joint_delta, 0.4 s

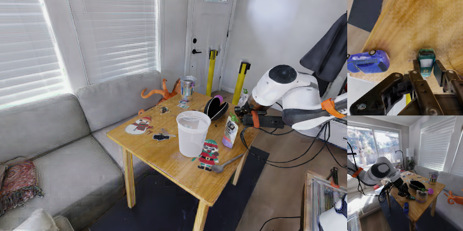R joints -35 -22 21 -155 -43 152 85, 445 -164 24, 27 -51 -82, 88 48 -1, 26. Camera 348 604 468, 46 -71 -53, -83 -55 2

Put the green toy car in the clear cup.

R494510503505491507514475
